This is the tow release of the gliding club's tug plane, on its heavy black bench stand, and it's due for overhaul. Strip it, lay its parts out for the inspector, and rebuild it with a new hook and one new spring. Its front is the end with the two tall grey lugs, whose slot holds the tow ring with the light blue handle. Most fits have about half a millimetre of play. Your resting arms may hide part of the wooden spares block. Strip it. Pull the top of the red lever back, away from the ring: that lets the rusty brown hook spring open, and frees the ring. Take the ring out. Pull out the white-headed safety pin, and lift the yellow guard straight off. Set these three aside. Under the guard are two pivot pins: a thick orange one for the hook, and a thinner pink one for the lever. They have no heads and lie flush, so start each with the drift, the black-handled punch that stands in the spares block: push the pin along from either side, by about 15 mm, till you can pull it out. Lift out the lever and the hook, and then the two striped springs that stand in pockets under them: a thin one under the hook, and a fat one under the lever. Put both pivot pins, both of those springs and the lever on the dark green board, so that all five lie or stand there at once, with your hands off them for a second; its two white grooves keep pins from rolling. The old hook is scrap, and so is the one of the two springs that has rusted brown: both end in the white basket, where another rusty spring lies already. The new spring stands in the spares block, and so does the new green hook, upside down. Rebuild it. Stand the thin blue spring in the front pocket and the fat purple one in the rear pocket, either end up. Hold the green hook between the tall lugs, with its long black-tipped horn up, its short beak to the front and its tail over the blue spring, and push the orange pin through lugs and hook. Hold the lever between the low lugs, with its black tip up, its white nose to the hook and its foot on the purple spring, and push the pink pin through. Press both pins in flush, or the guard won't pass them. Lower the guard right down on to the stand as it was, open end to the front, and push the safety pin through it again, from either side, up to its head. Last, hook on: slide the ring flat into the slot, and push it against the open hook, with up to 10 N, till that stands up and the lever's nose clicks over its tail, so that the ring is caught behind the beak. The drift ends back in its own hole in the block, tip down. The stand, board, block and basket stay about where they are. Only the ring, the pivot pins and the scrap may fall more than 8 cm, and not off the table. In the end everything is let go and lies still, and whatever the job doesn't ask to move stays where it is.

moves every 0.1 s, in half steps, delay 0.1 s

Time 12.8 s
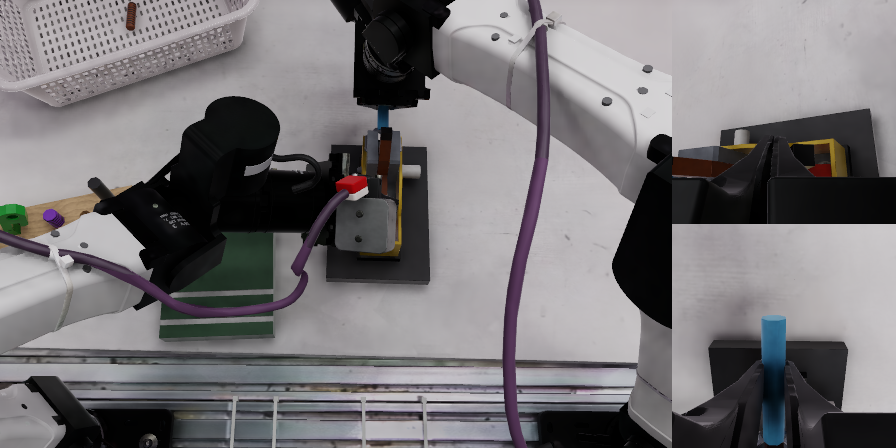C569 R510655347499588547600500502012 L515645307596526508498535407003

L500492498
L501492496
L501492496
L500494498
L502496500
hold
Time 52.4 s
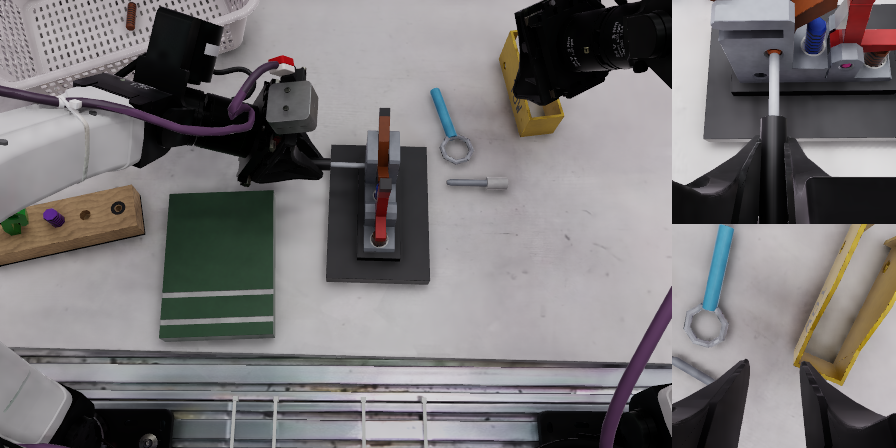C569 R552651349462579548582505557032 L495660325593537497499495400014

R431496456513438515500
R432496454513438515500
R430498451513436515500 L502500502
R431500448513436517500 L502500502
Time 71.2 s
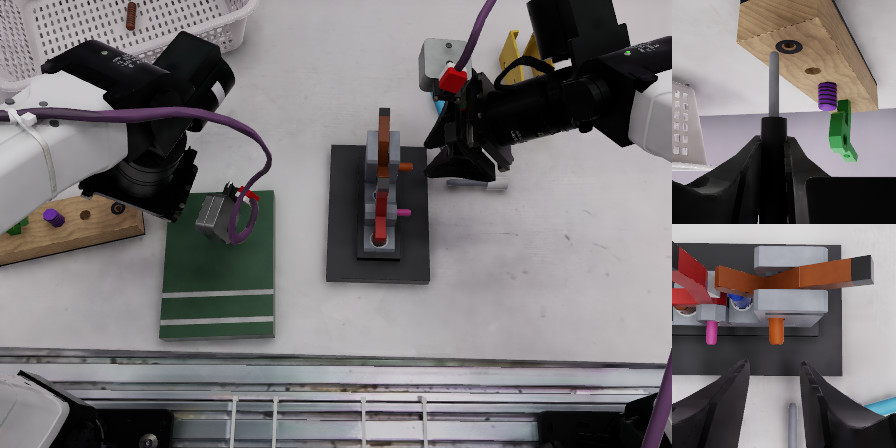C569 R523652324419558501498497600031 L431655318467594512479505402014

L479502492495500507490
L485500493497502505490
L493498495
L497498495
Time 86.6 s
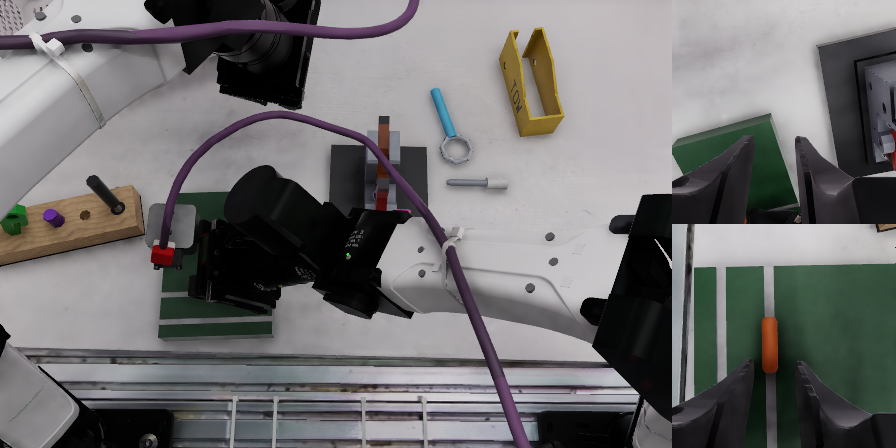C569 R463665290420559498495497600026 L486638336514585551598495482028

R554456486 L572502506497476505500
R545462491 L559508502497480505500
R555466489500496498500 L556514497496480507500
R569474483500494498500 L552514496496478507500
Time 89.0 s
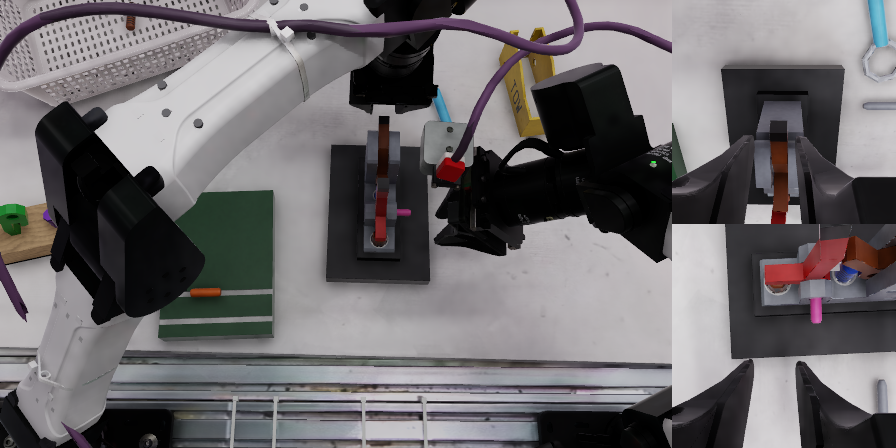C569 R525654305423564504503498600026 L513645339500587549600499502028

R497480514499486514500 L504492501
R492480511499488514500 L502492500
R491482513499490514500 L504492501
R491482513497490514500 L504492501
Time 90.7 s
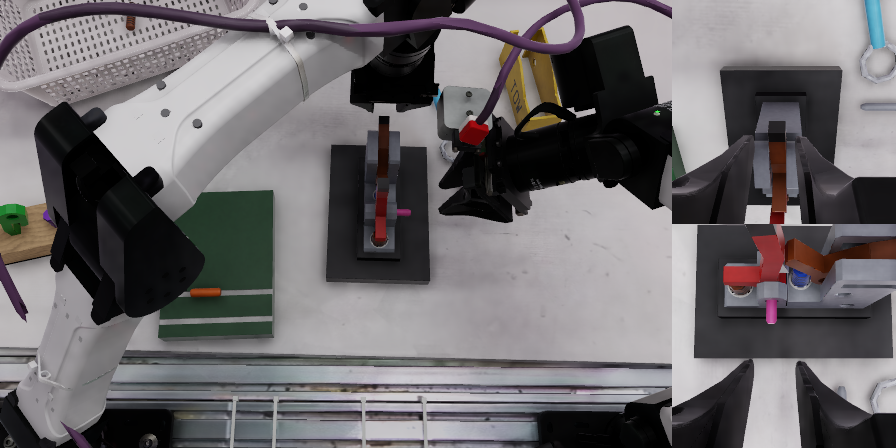C569 R526653312419558501499496600026 L513644339500587550600498502028

R502502492
R501504494
R503504496 L500504500
R503504496 L500506500
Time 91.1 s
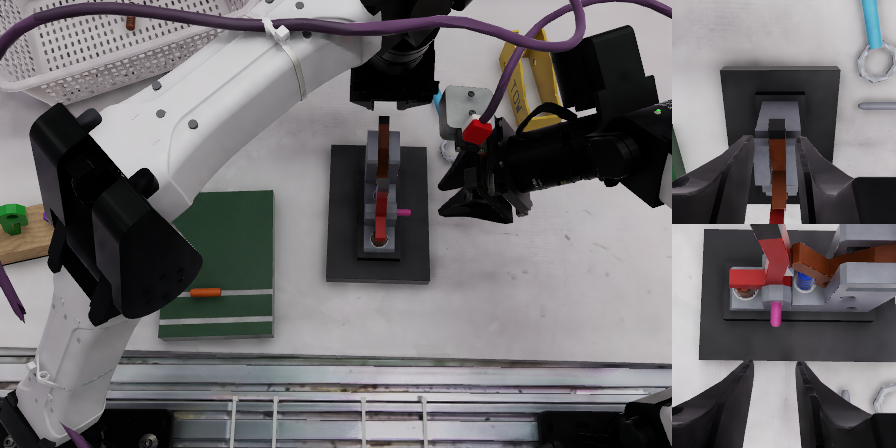C569 R526653312418557500498498600026 L513643339501587550600498502028

R502504498 L500506500
R502504498 L500506500
R502504498 L500506500
L500504500
R502504498 L500504500
L500504500
L500504500
L500504500
L500504500
L500504500
L500504500
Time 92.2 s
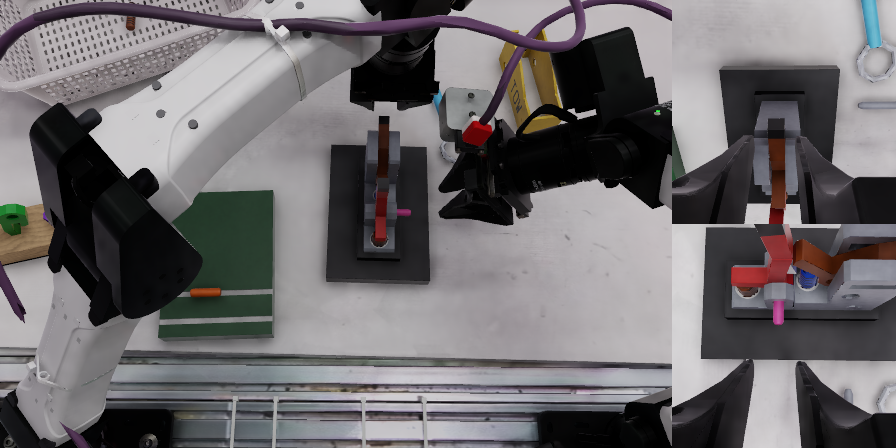C569 R526653311418557499498498600026 L513643339501587550600498502028

L500504500
L500504500
L498518502
L497528504
L497532504
L497530504
L501522504
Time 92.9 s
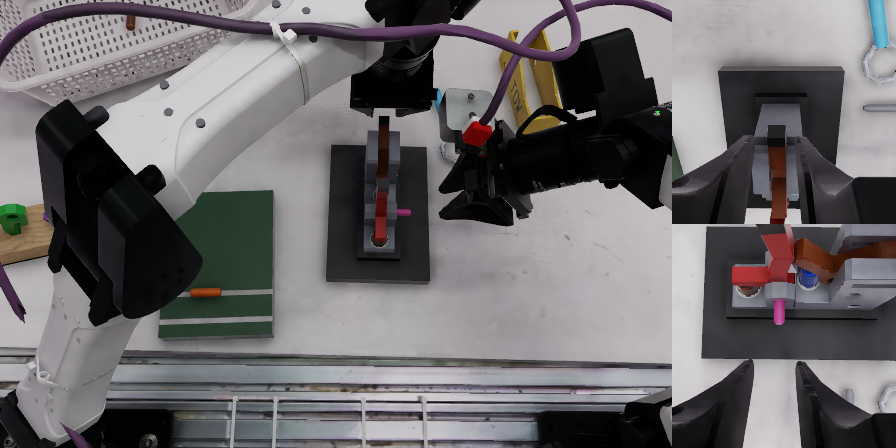C569 R526653311418557499498498600026 L513647339500587549600499502028

L501518504
L500510502
L500506502
L498506502
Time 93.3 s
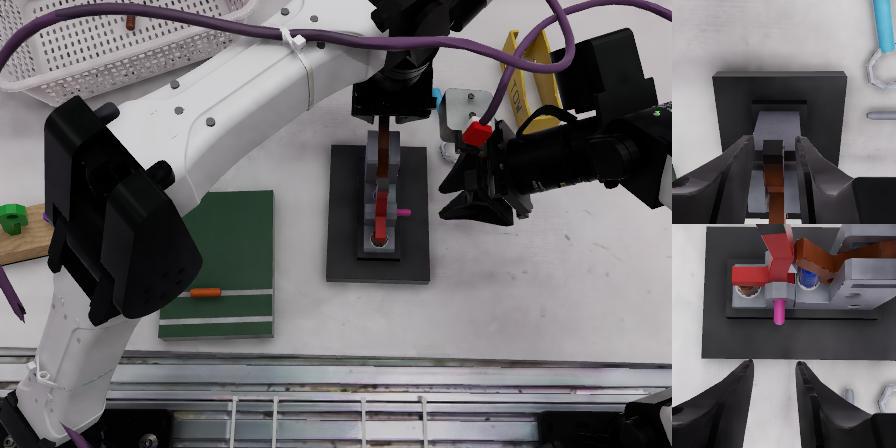C569 R526653311418557499498498600026 L513651340500588548600499502028

L498508502
hold
L498492502503500495500
L498486502505500495500
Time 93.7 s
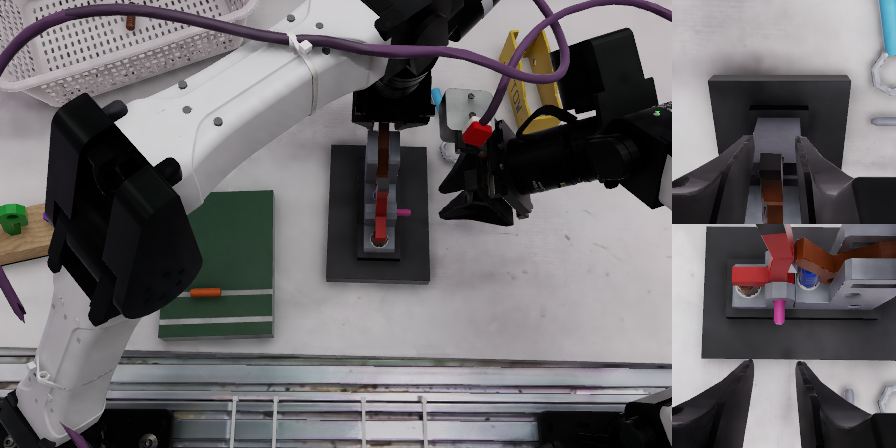C569 R526653311418557499498498600026 L513654340499588548600500502028

L496486501
L494486501
L494486501
L496488501
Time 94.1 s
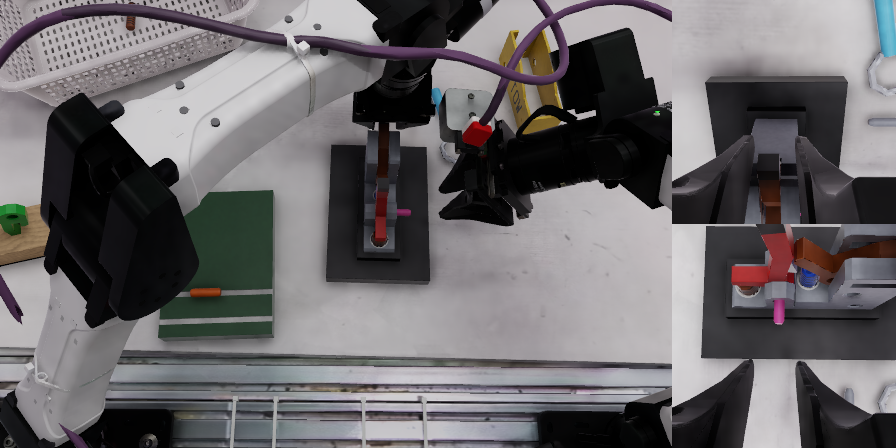C569 R526653311418557499498498600026 L514654340500587549600498502028

L496492501
L498498502
L496504501
L498504502
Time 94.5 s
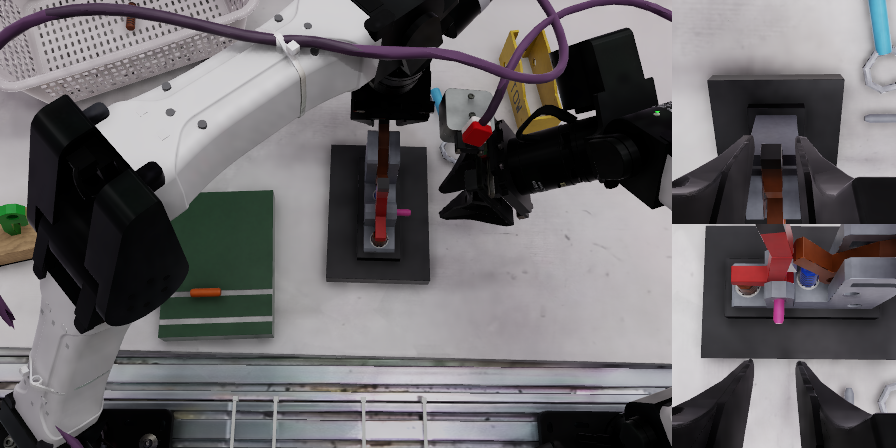C569 R527653311418558500498498600026 L513652340502587550600497502028

L498504502
L498504502
L500504500
L500504500
L500504500
L500504500
L500504500
L501508496
L502510492
L502510492
L504508493
L505502497
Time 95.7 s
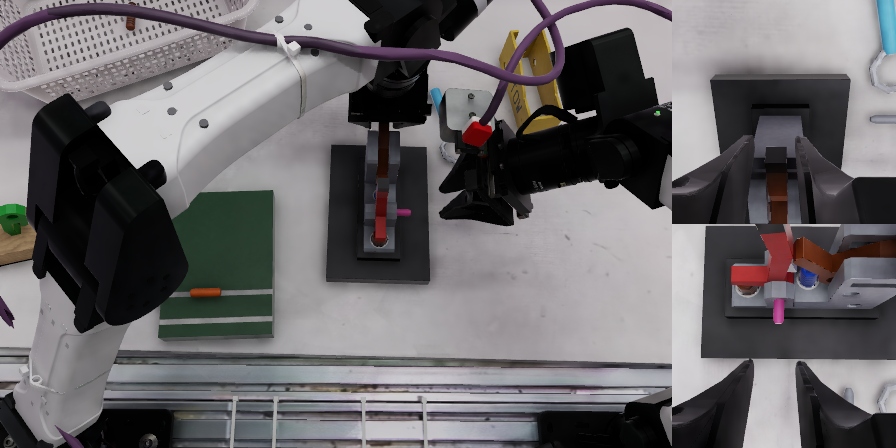C569 R527653311418558500498498600026 L513653339501587549600498502028

L504500499
L502500498500498500473
L503500496500500500473
L502500498500500500484
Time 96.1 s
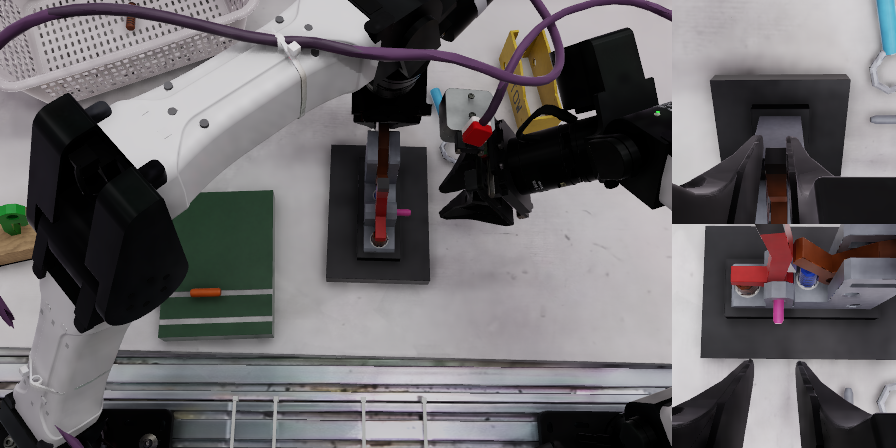C569 R527653311418558500498498600026 L513653339501587549600498502014

L500500498500500502490
L500500498500500502490
L500500498500500502490
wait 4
L498482502
L495466503
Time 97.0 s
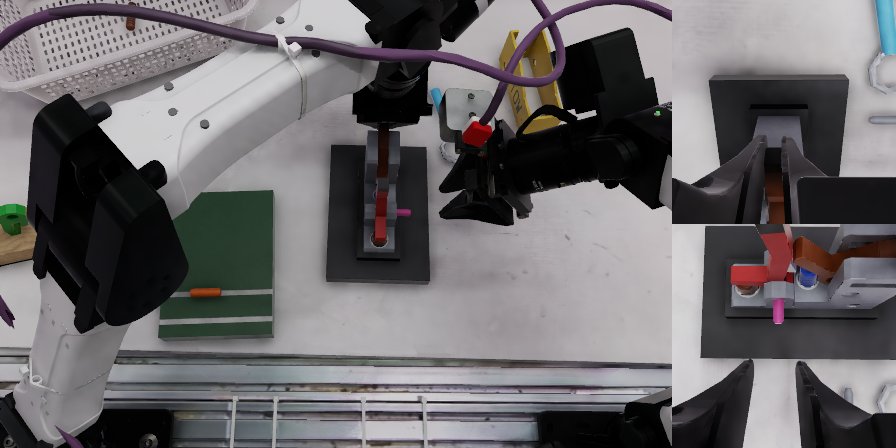C569 R527653311418558500498498600026 L513653339501587550600498502012

L497448504502500500490
L500448502504500501490
R482514500 L494446511508498502490
R464526499 L488444518511498504490
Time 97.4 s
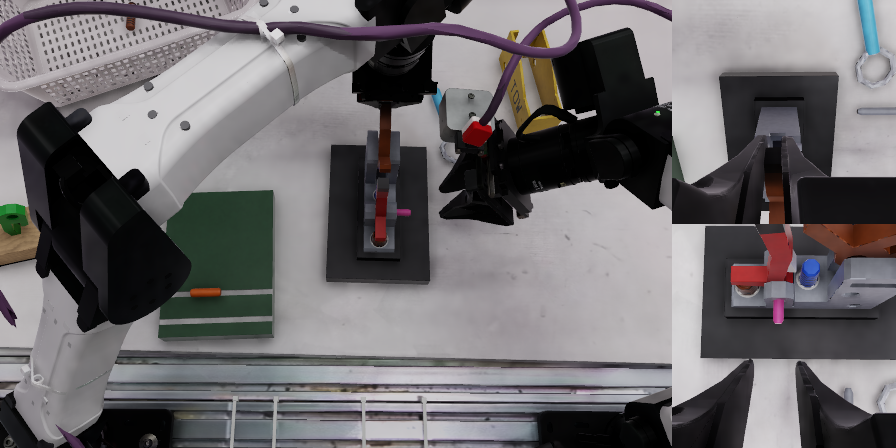C569 R526653312418557500498498600026 L513642340502585553600496502012

R453536501 L470446529513498505490
R447540500 L454450538515498505490
R460534506 L453472533509498506490
R468530508 L438468543509498504490
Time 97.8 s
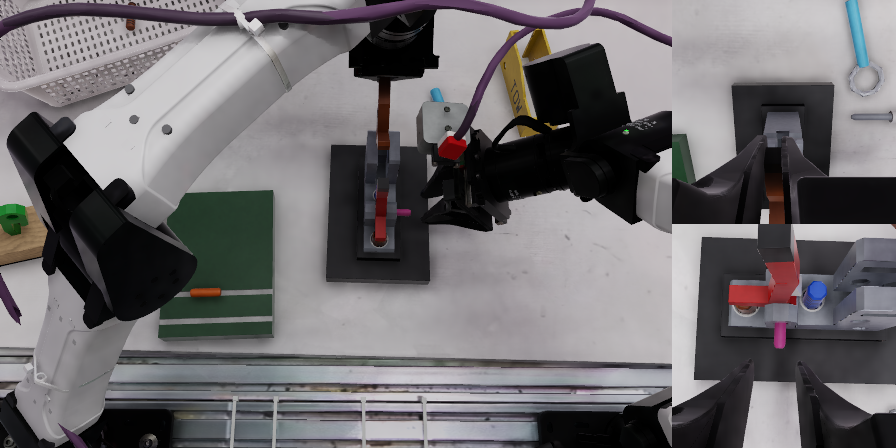C569 R521657311418557500497496600026 L511634343501581558600497502012

R472524507 L427460551510498502490
R471524504 L418452555513498498490
R478522500 L413448556513500496490
R484518499 L417446557513500494490
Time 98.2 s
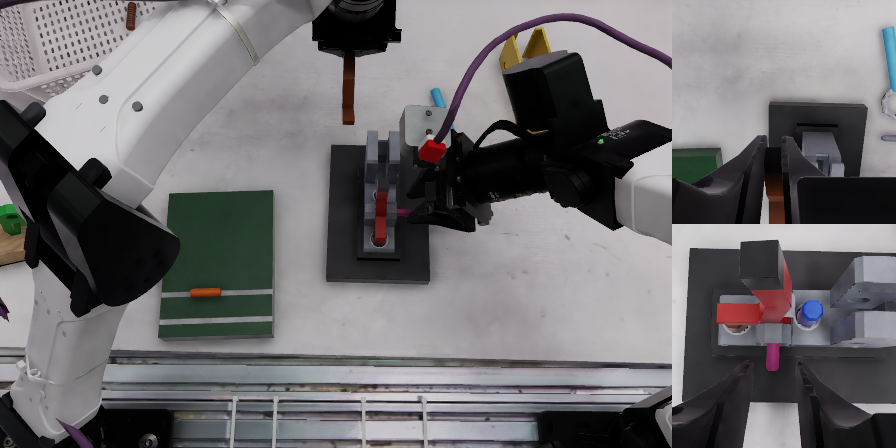C569 R518660312418557501498495600026 L501632350497580560600500505012

R490514498 L425448559514502493490
R493512496 L453462544510504492490
R493512495 L455464542510506492490
R493514495495500497500 L455458544512508492490
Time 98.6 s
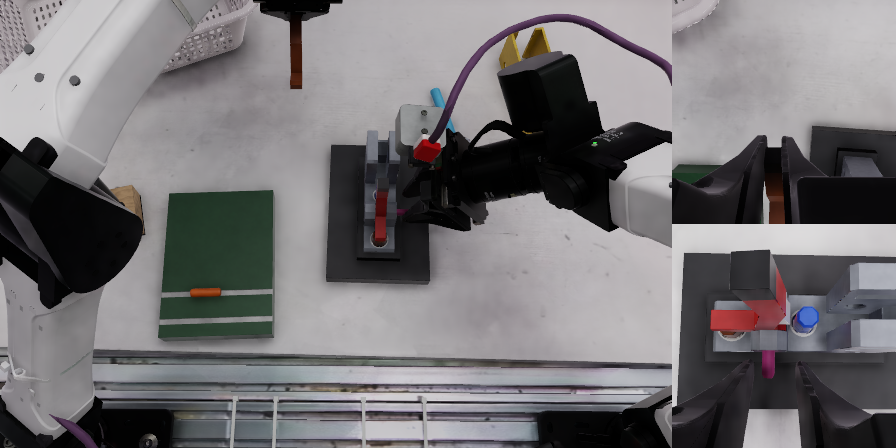C569 R517660313418557502499495600026 L488628358494578562600502508012

R495512495 L442450554514506491490
R496508497 L454450546515506489490
L451446549517504487490
L453450550515506489490
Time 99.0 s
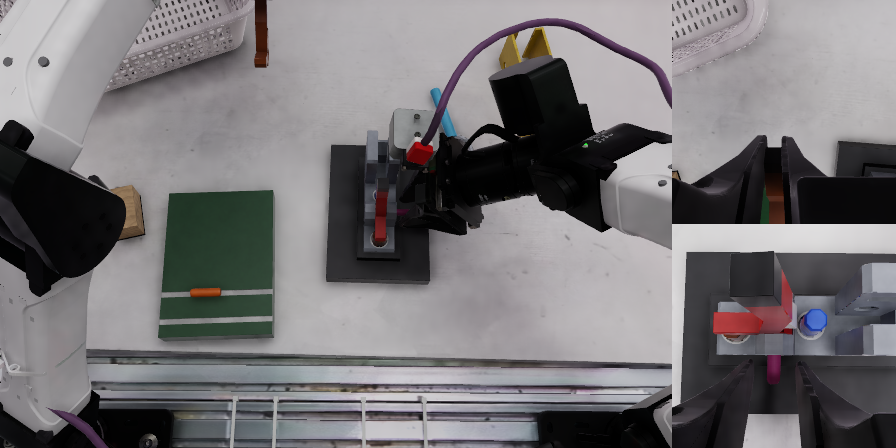C569 R516662312418558500499497600026 L478627363492578562600503508012

L444446556516506489490
L458450549516506489490
L449476549510506492490
L451490551507508493490
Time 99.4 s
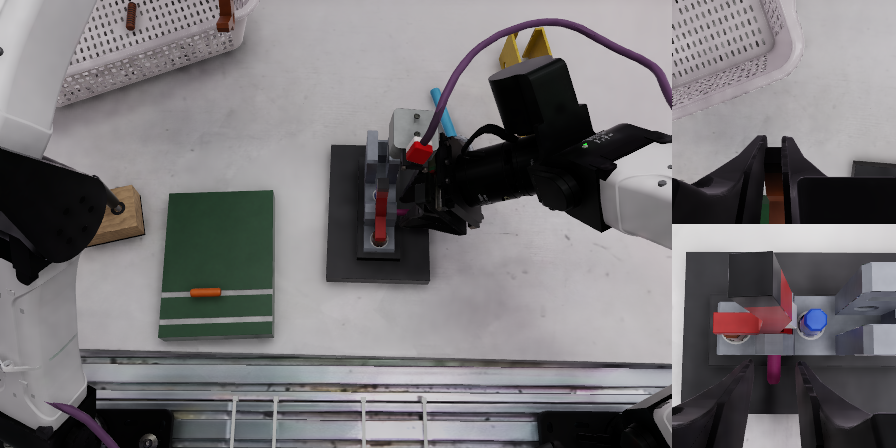C569 R516662312419558500499498600026 L469620369494574567600501509012

L443488562509508494490
L458492557509506494490
L455508560507506493490
L456520558507508495490
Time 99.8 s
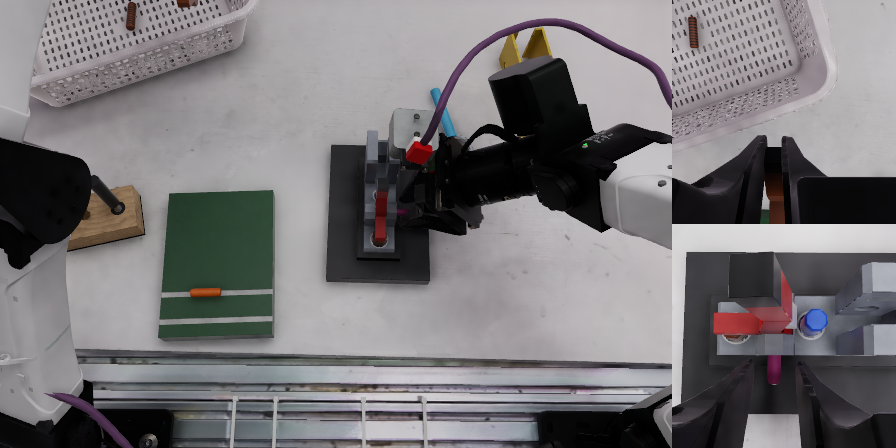C569 R516662312419558500499498600026 L459617375493572569600500510012

L448520567509508494490
L443536572509506494490
L441552572509506494490
L451566570507506495490
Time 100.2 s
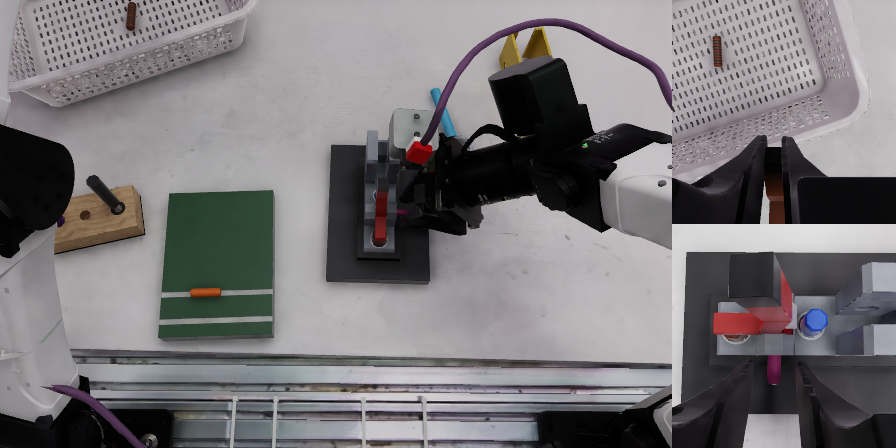C569 R516662312419558500499498600026 L449620381493571570599500510012

L460564566509508494490
L467542565514508493490
L469544561512508492490
L475534552512508492490
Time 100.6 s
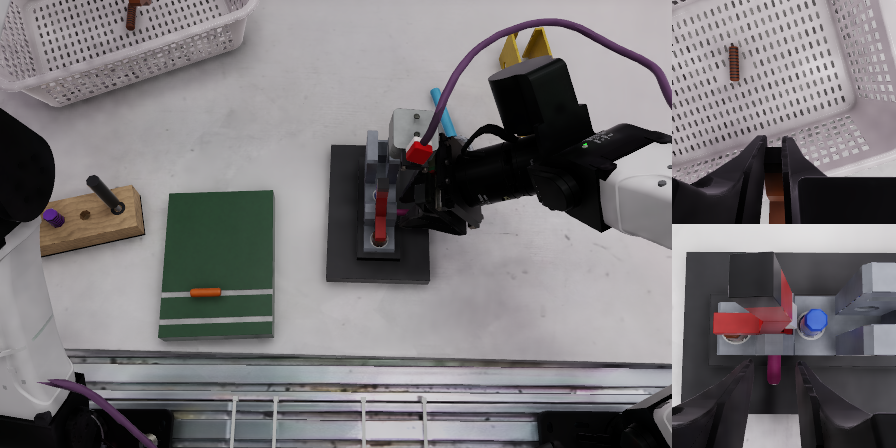C569 R516662312419558500499498600026 L441630386492573568599501511012

L480538549505508493490
L483542544501508494490
L486538540499508494490
L487528534499506494490
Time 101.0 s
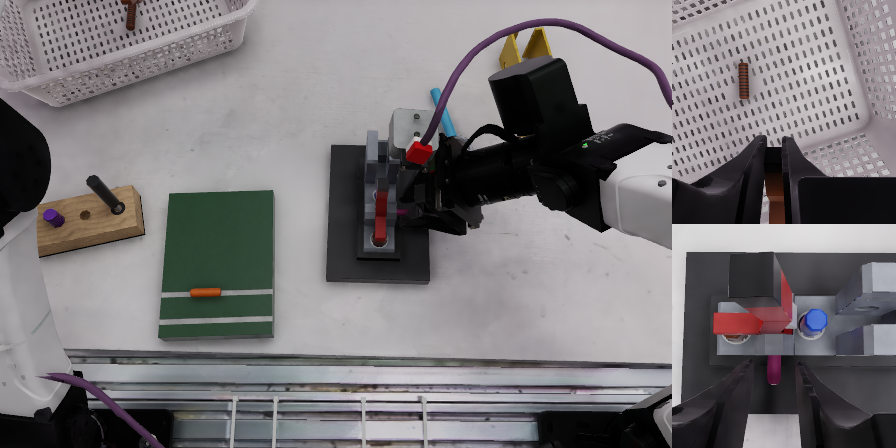C569 R516662312419558500499498600026 L438635391493573568599500510012

L486514528501506494490
L487510524501506494490
L488514520499506494490
L488520520497504493490
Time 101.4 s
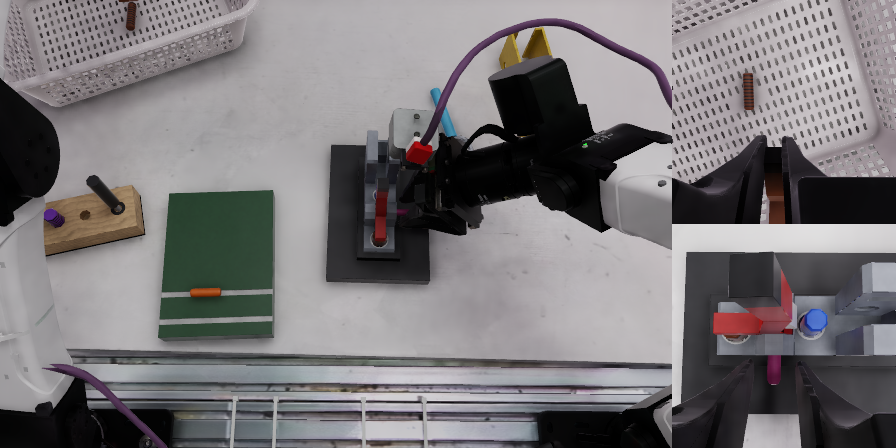C569 R516662312419558500499498600026 L435636394493573568600500510012

L489524516497504493490
L493522513497506493490
L496516509499506494490
L500510512501506494490
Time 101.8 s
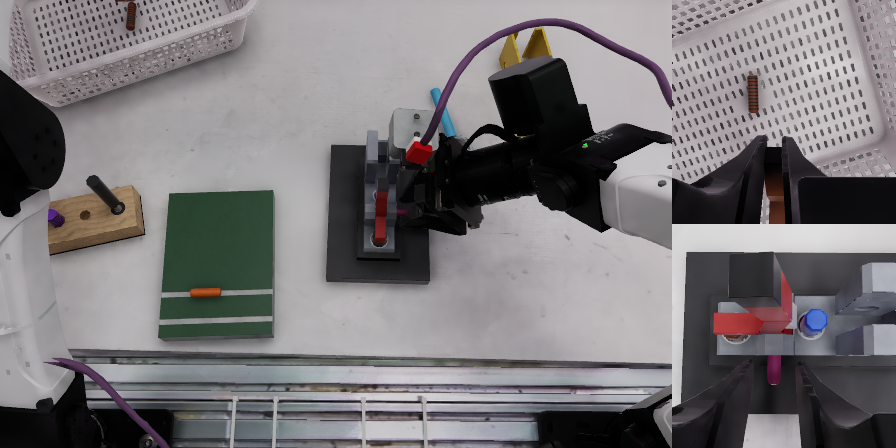C569 R516662312419558500499498600026 L434638394493574567600501510012

L500510512502504492490
L499510514502504492490
L499510514504504493490
L500508512503504495490
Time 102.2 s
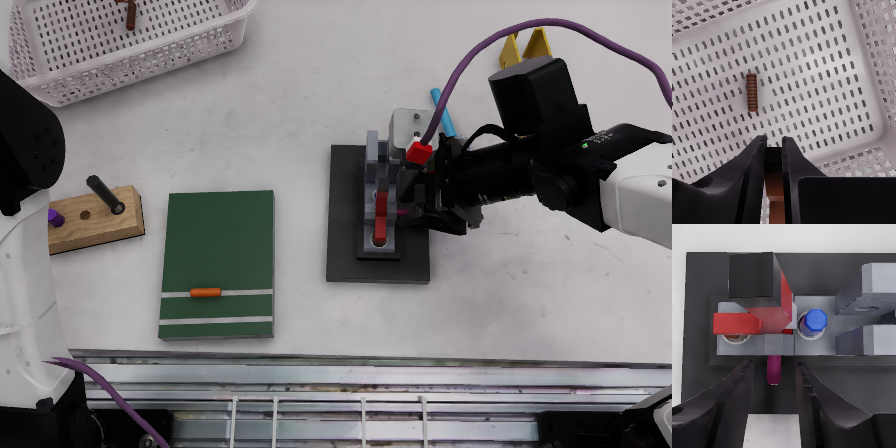C569 R516662312419558500499498600026 L434638394494575566600500509012

L500504510
L502504509
L503504505
L502506502
